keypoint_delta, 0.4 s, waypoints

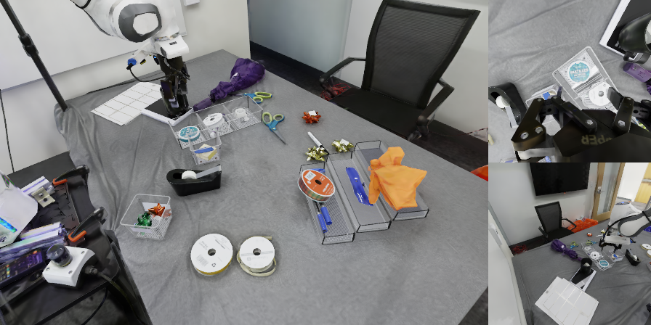R -247 476 844, 0 100 0, 21 0 98, 84. Camera 633, -5 67 74, 100 7 0

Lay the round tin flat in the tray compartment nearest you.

R502501501500501496502501504
